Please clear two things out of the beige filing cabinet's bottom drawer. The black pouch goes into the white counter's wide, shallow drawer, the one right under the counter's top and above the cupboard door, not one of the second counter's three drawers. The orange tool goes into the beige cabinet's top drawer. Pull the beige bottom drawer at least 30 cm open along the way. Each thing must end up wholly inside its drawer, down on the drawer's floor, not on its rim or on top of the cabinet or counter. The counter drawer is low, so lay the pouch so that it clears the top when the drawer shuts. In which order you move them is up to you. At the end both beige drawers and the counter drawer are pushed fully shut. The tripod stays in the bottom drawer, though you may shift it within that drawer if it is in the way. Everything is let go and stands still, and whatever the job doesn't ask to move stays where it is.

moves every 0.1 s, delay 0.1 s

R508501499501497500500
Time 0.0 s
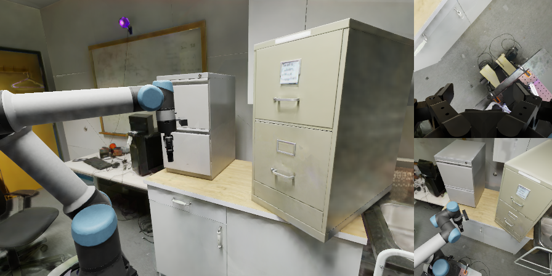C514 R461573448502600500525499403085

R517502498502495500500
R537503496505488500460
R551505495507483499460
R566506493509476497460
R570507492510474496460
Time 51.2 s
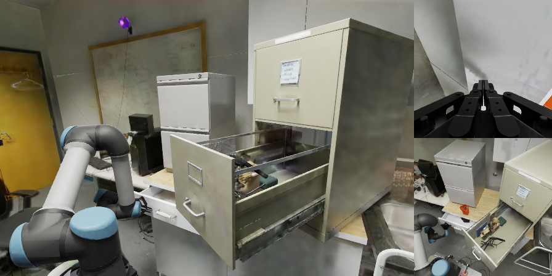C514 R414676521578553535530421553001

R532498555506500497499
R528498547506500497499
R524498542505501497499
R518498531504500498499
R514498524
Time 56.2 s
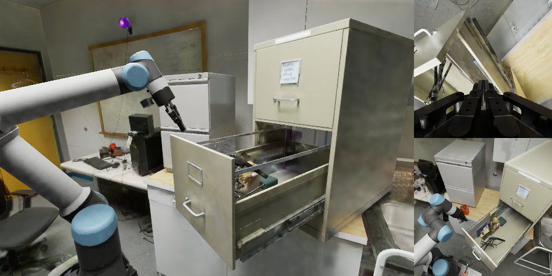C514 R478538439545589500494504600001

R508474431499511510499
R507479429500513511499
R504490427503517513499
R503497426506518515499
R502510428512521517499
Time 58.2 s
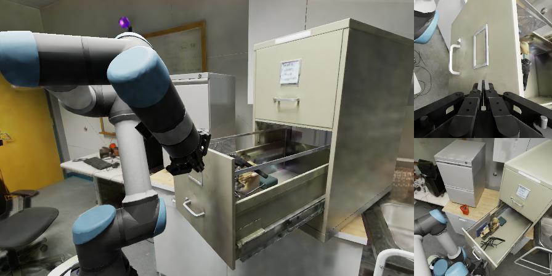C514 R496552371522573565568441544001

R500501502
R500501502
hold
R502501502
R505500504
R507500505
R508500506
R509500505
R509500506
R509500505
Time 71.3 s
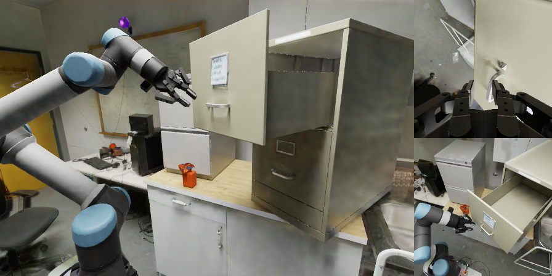C514 R484514417576564496556438555040

R461530556494477508535
R470535558493478510523
R475538559492479511511
R484541560492481512500
R488542561492483512500
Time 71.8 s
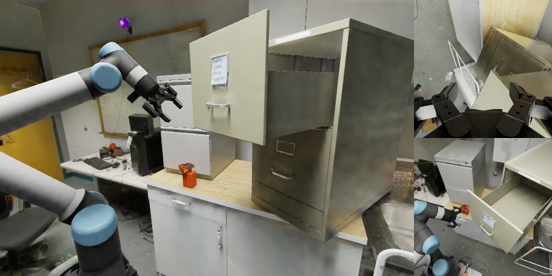C514 R472528440566574511543451576075

R494543561491487512500
R496542560490489512500
R500542560491492512500
R502542560492493512500
R504543560493494511500
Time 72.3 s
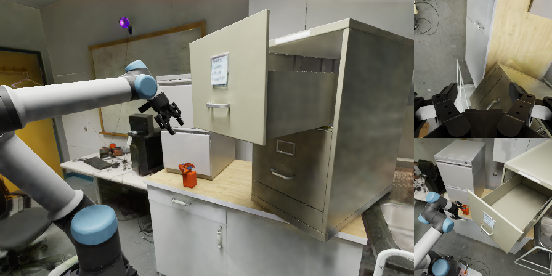C514 R470548467548587510535470589075

R505543560493495511500
R506543559495497511500
R507543559496499512500
R508544558498500513500
R509544558499501514500
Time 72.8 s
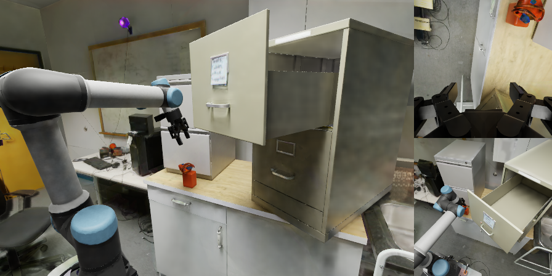C514 R472568493530595504534485593075

R510546557501502515500
R511547556502503516500
R511548554503505518500
R512549553504506519500
R510548548504507519500
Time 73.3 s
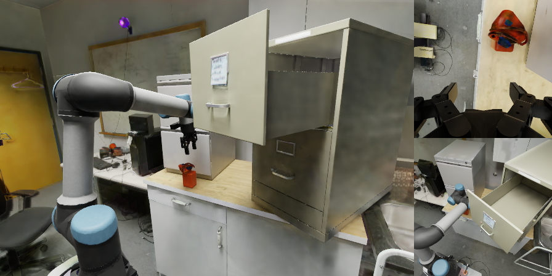C514 R477590518506600505541493591075

R509546544504507519500
R506534532503505514500
R505524522502504510500
R503510510501502504500
R502504505
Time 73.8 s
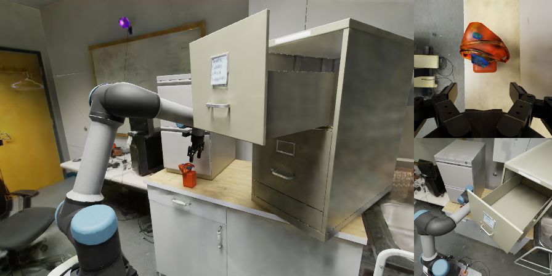C514 R479606533483598510549500587075

R501499502
R501499501
R501499501
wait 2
R499507503501498500500
R497516505500496500500
R493532507500495501500
R490543508500494501500
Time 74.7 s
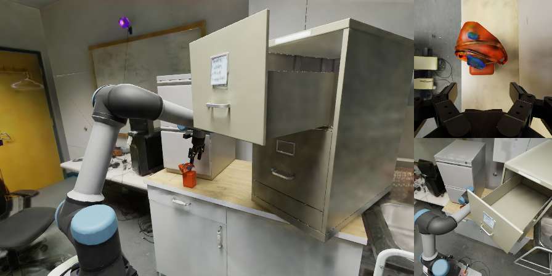C514 R479610535482598510548500588075

R490548507500496500500
R490546506
R492536503
R493528502
R496514500500499501460
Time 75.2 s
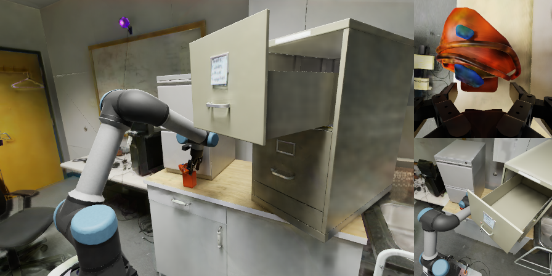C514 R476628538482598509544500590075

R497507500500499501460
R498502499500500500460
R498502500500500500460
R499502499500500500460
R498502499499500500460
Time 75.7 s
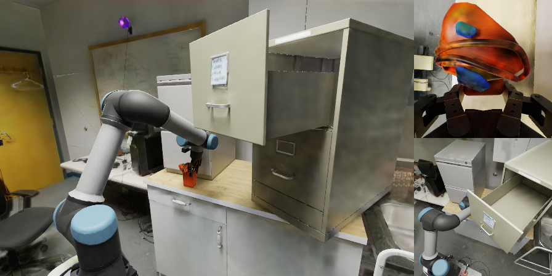C514 R475631538481598510544499590053

R499496499499500500460
R499490499
R499477499
R499467500
R500466501
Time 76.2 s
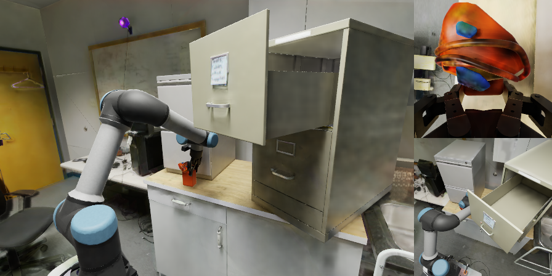C514 R475627537481598508544501590053

R501473502
R501483502
R501489502
R500493501
R500493501
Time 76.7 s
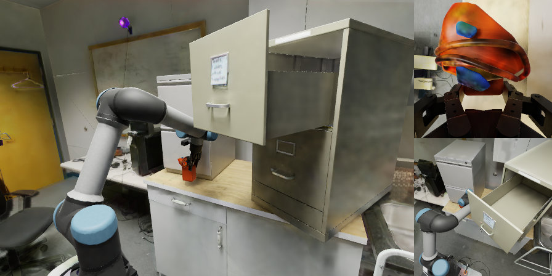C514 R475620538481598508544501590053

R500493501
R500495501
R500497501
hold
hold
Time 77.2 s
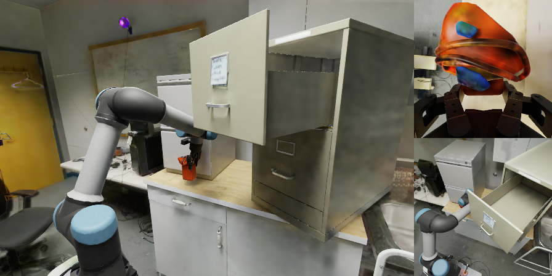C514 R475619538481598509544500590053

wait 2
R501492498500501499490
R502484497499501498490
R504464492497503495490
R505450489496504492490
R506435485495506490490
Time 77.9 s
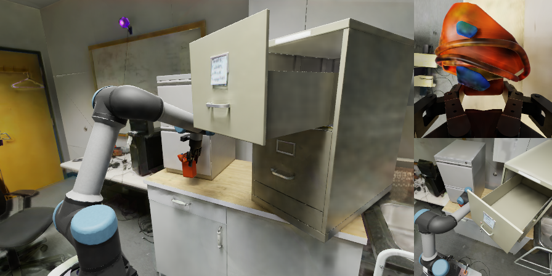C514 R476608535487599506547500589053

R507431484495506489490
R508428482496507489490
R508428481496507489490
R508429479497507489490
R509429479497507489490
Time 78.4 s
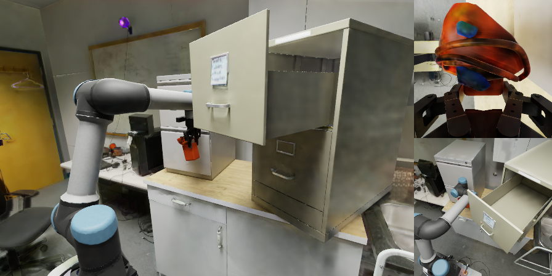C514 R479576527504600500555498583053

R509430477499508489490
R510429477500509489490
R510430475501509490490
R512431475501509490490
R513432473502509490490
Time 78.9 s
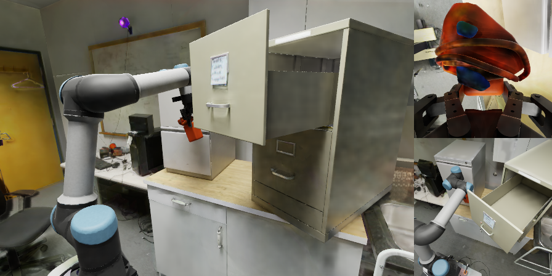C514 R483547518519598498563489577053

R514432473503510490490
R515433470505511491490
R517433470506512492490
R519435467507513493490
R520436467508513494490
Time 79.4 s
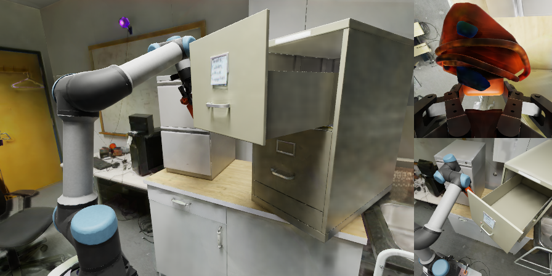C514 R489516505532595501572475564053

R522438464510514495490
R523439463512514495490
R526441460513514495490
R527443459514514496490
R529449458513513496490
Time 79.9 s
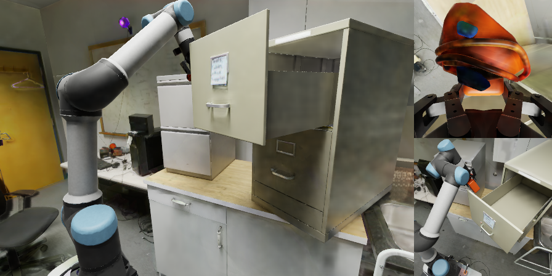C514 R498488489541591509581459542053

R529454458512512497490
R529462458510511497490
R530466459509510497490
R532474459507509497490
R533477457505507497490
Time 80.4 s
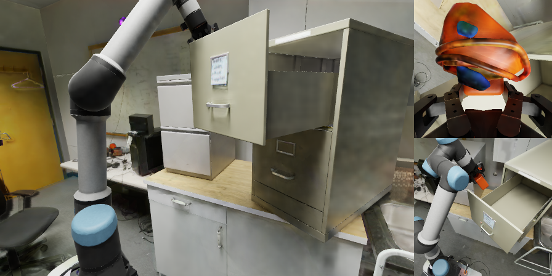C514 R511469470548586517584450520053

R534487454502505499490
R535493453
R535508454495498503490
R534517455492495506490
R530531458488489510490
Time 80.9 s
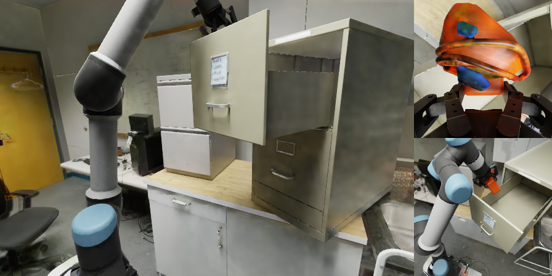C514 R526466447547587514585451518053

R528537461488486512490
R522546466488481515490
R519550468489479517490
R513556470491474521490
R510559471493471523490
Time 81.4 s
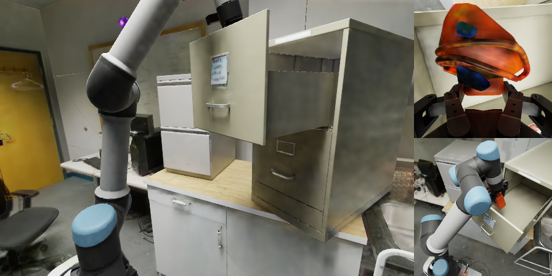C514 R534484431523597508583476551053

R505558475498470523490
R502554478501471521490
R500549481503475519490
R500546483503477518490
R501540489503486512490
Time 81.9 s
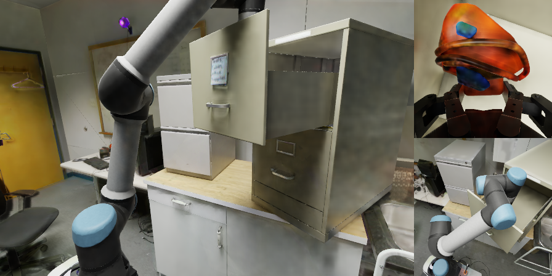C514 R533504423491599510560497580053

R502536495502493506490
R503527499
R503518499
R502509499
R501505499
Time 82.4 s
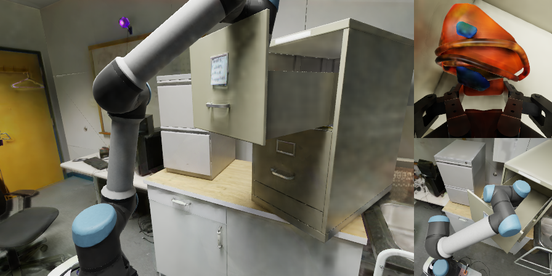C514 R533516421483598511552499585053

R501503499
R502503499
R502503499
R501502499
R501502500
R501502500
R501502500
R501502500
R501502500
R501502500
R501502500
hold
R501502500
R501501500500500500519
R501501500500500500519
R501502500500500500519
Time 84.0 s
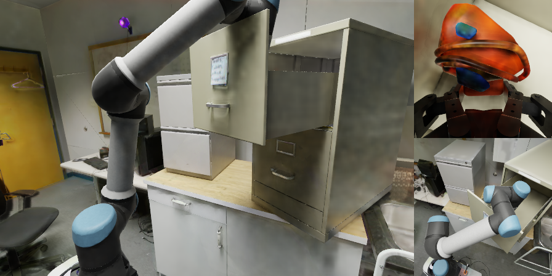C514 R533516421483598511552499585056

R501502500500500501513
R504494498
R508486495500501500500
R518469494497504491500
R525459495494507484500
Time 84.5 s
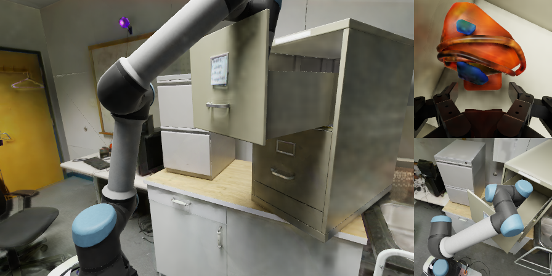C514 R536513420483598511553499585072

R531444498492511474500
R531438500492513469500
R525431499495512466460
R518428497497509467460
R506426491499505469460
